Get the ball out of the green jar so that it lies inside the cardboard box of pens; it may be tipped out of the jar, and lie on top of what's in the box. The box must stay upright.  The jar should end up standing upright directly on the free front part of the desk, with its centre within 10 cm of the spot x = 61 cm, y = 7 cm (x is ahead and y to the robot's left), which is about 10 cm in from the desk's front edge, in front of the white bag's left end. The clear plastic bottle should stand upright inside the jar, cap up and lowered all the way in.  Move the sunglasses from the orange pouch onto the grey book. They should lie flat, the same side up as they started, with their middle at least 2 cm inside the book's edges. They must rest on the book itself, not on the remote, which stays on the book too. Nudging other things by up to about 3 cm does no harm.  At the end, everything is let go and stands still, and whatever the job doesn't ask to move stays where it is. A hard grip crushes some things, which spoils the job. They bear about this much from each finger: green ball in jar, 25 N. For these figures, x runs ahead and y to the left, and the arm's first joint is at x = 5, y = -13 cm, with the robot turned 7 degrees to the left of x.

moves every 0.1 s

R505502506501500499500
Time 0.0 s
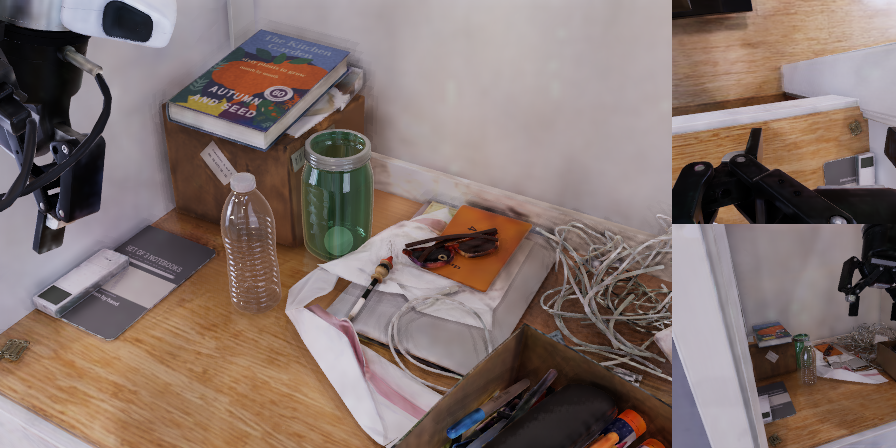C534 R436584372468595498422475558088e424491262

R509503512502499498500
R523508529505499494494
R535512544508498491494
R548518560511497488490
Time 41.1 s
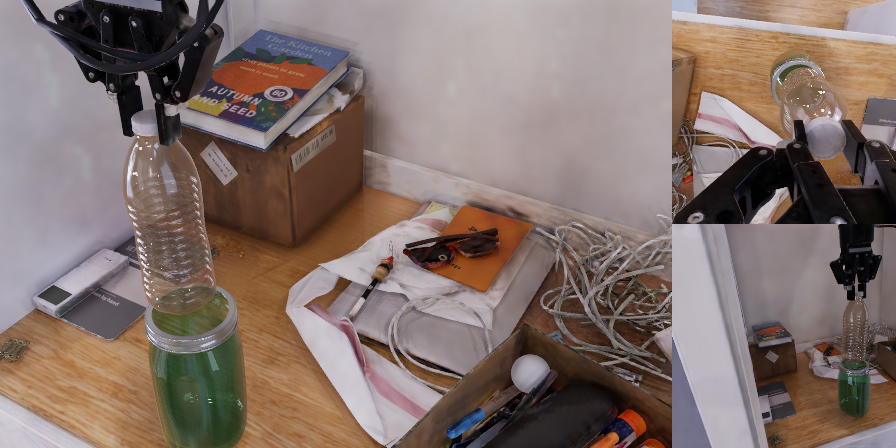C534 R461575391499600499409500541030e431493277

R494500492
R495499495
R496498496
R498498497
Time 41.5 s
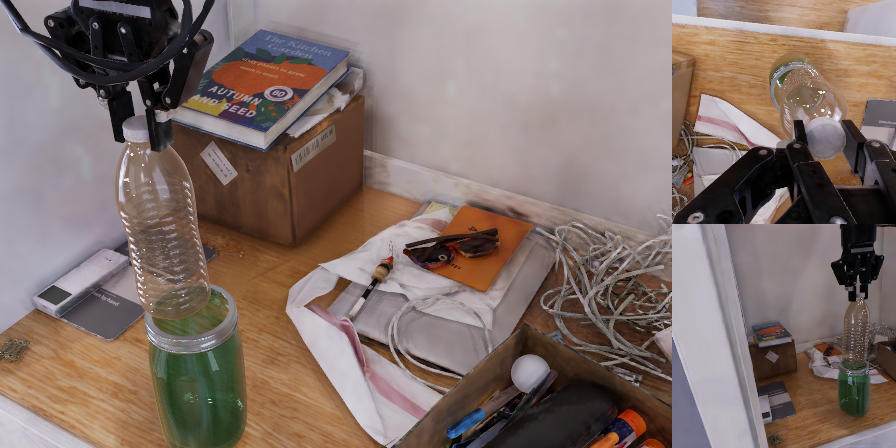C534 R460576390500600500409500542030e431492274

R500498498
hold
hold
hold
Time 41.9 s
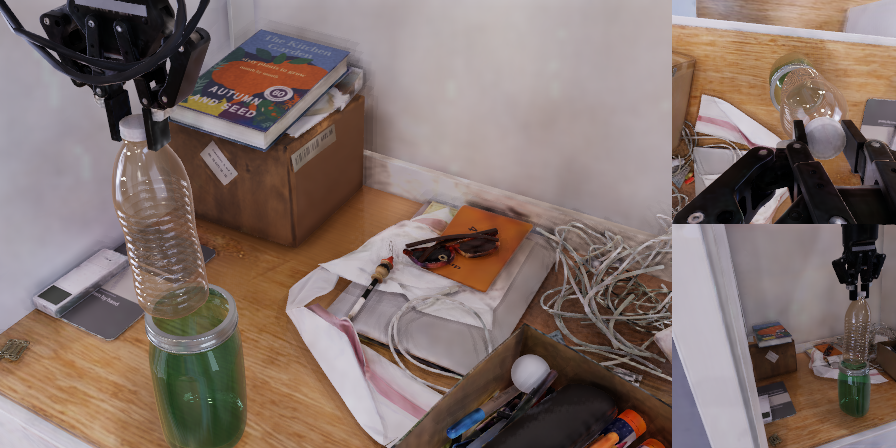C534 R460575389500600500409500542030e431492273

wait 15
R503499503
R505499504
R508499506
R509499507
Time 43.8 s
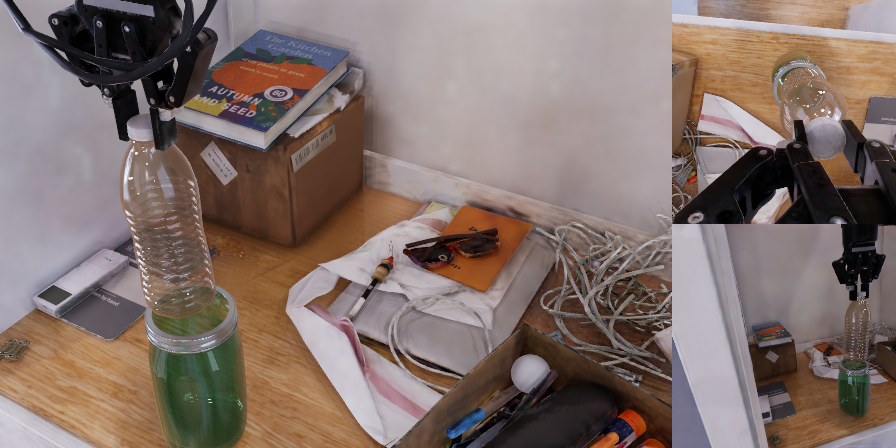C534 R461575390501600500410501543030e431492274

R506500506
R503500504
R500500502
R499499501
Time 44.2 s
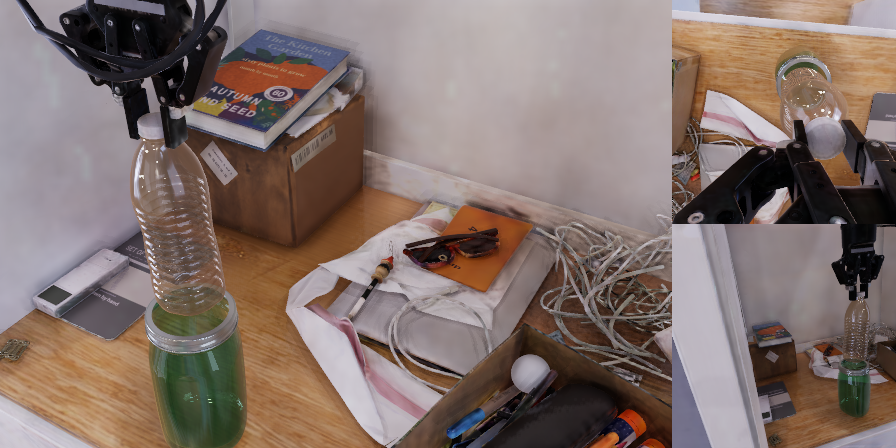C534 R463576391501600500410501544030e431493276

R499500501
R499502501
R499507502
R499511502
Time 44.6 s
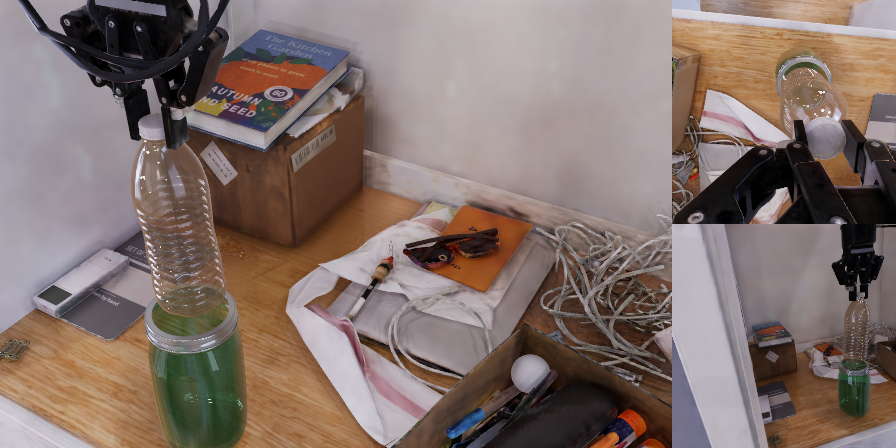C534 R463576391501600500410501543030e431493276

R499517502
R499521502
R498529501
R497535500502500502490
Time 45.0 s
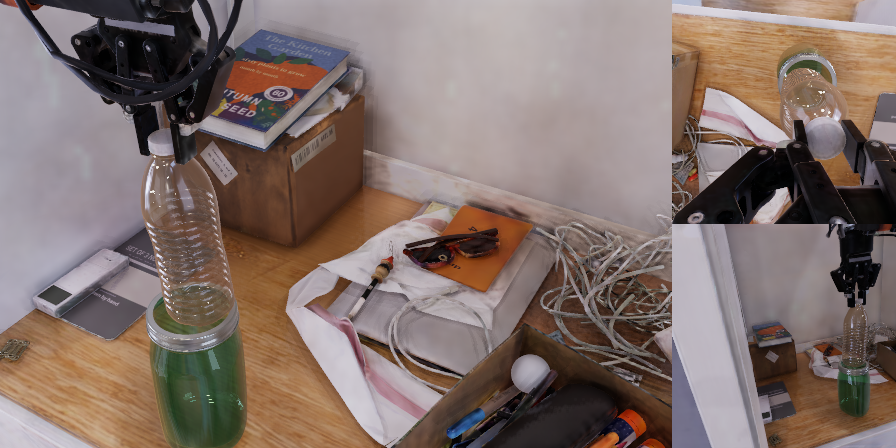C534 R464580393503600500409502542030e431493279

R496542500
R495555497
R496558498
R497554500
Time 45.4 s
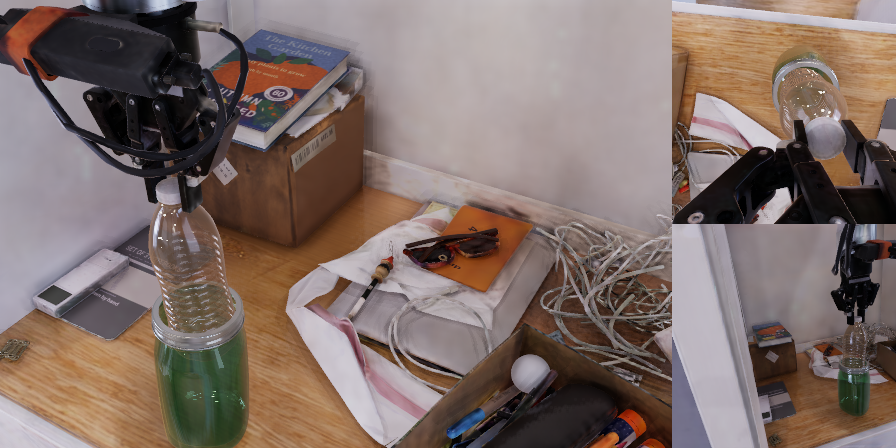C534 R464594393502600500409502542030e431494282

R497549501
R497546501
R497543500
R497540499
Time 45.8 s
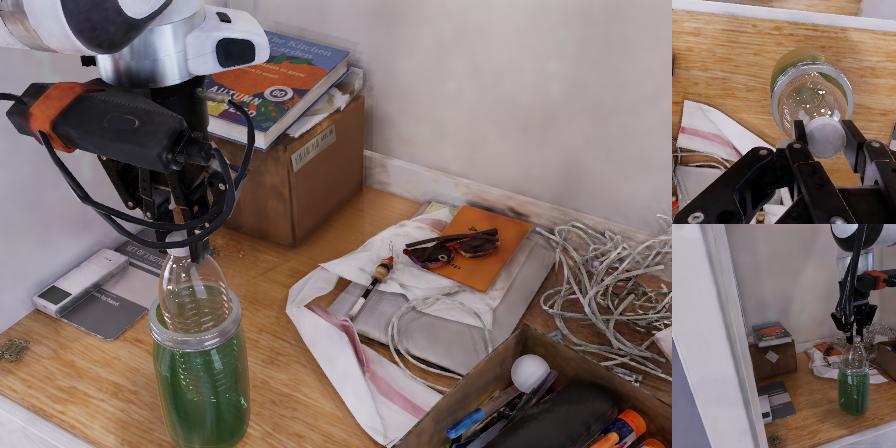C534 R464608394502600500409502542030e430496288

R496535498
R496531498
R495523498
R495517497
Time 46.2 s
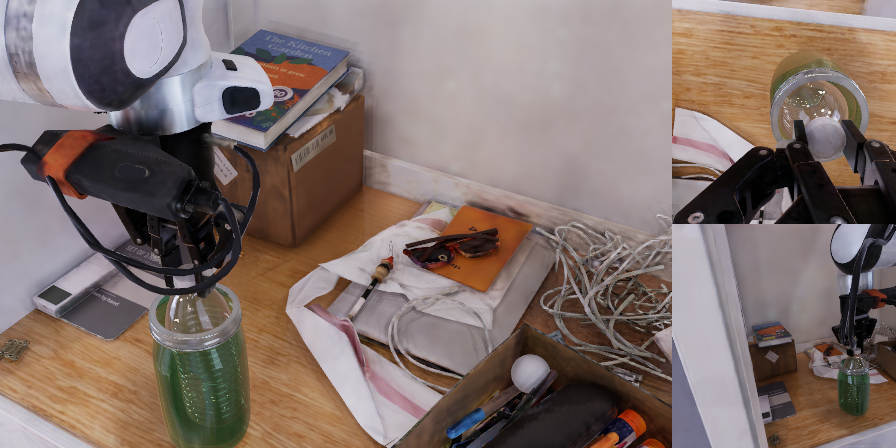C534 R465617394502600500409502542030e430498292

R494510497
R494505497
R493502496
R493502495500500502490
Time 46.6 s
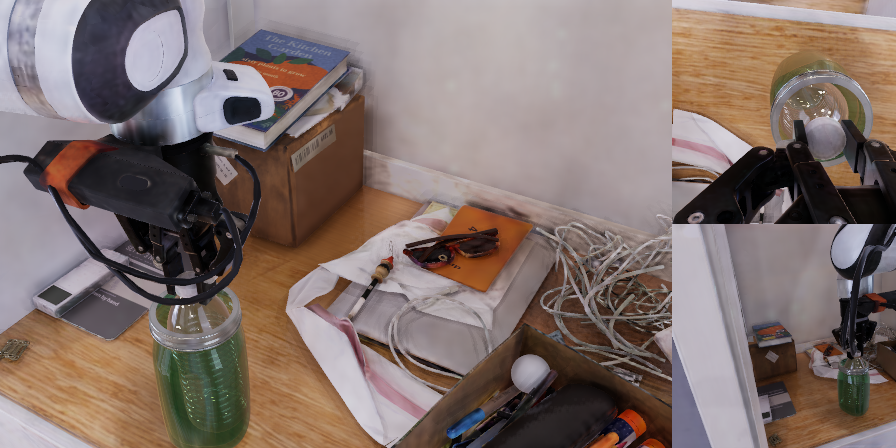C534 R465619394502600500409502542030e430498293

R493502495
R493502494
R493502494
R493502494
R493502494
R493502494
R494501495
R495499497
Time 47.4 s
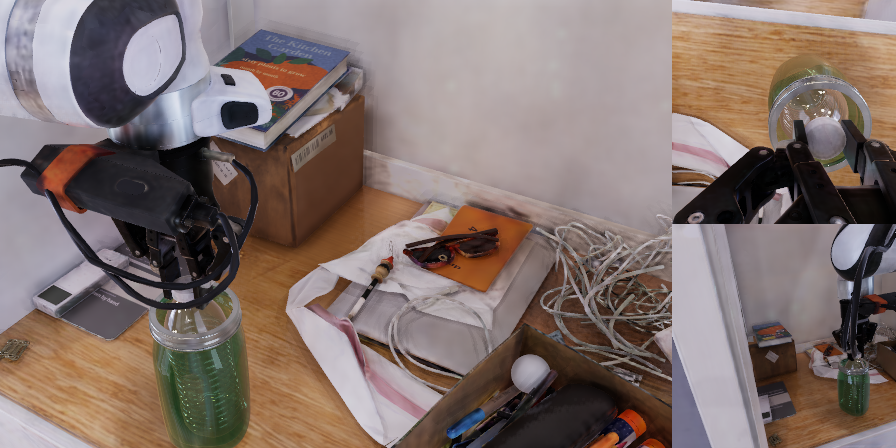C534 R464619393502600499409502542030e430498293

R496499497
R497499497
R498499498
hold
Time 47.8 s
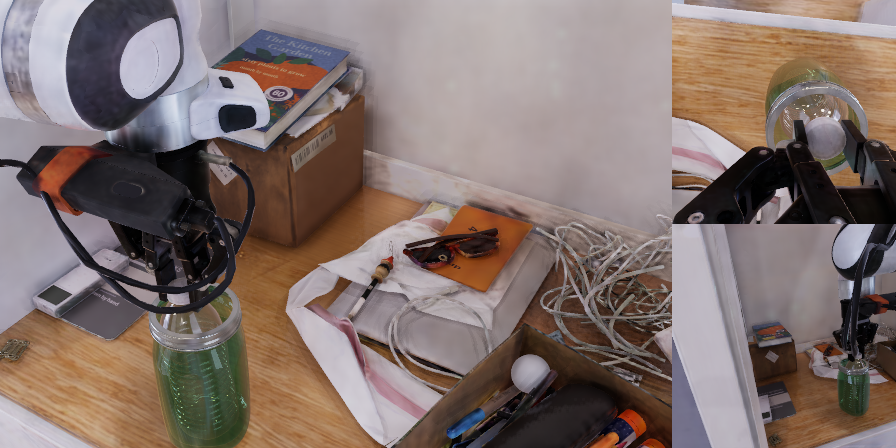C534 R463619393501600500409501542030e430498293

hold
hold
hold
hold
R500499501500500501518
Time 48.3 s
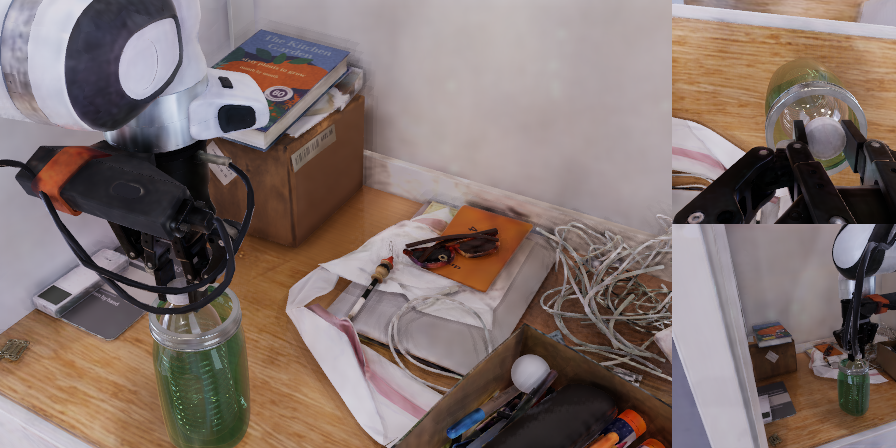C534 R463619392500600500409500542030e430497292

R500499500500500501518
R501494500500500500519
R501489500500500500512
R504478503500501499500
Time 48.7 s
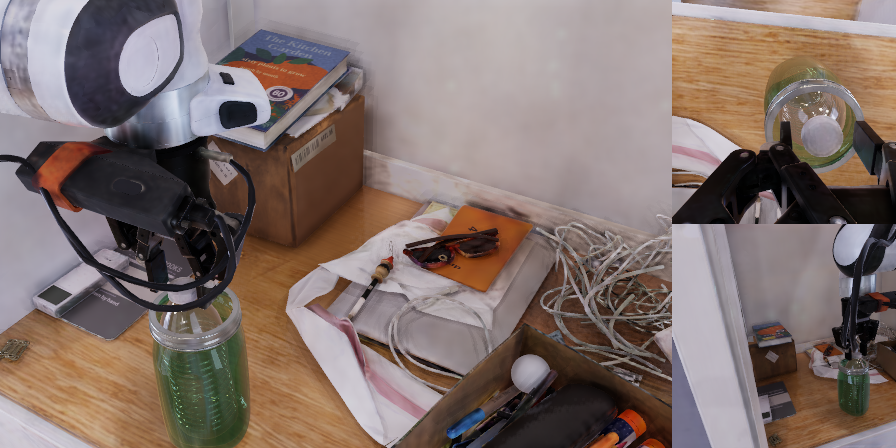C534 R463618393500600501409499542049e430497291

R507468505500502499500
R520464517502504498500
R533462527503507496500
R550475542505511494507
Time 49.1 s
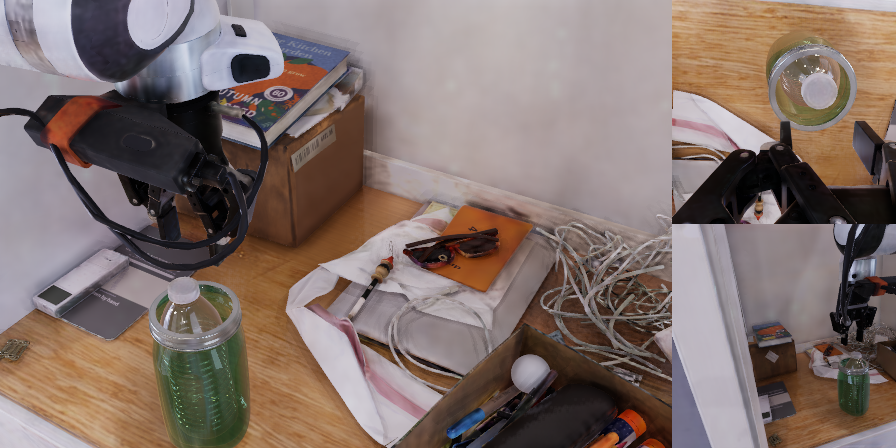C534 R468607398501600508411497545050e431497290

R561489553507514493507
R568509563509516491508
R571526571511517490500
R571540575512518490505
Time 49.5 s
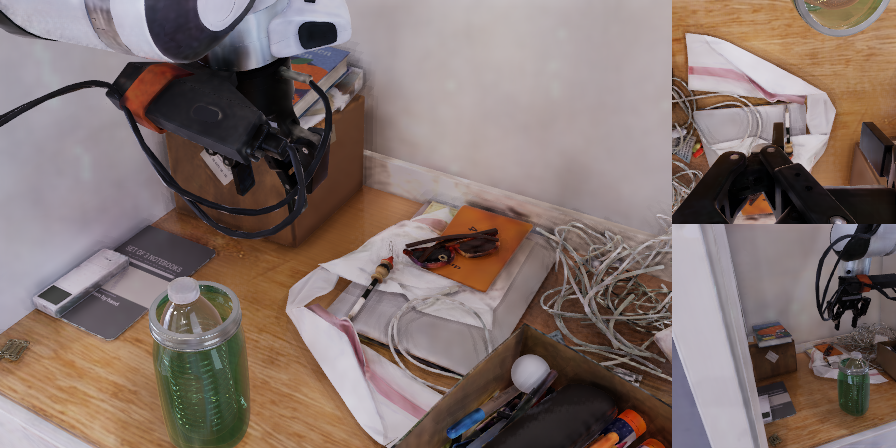C534 R485605413509598520418496557059e434501299

R570548576513519490500
R568551575513518490500
R567552574513518490500
R563553571512516490500
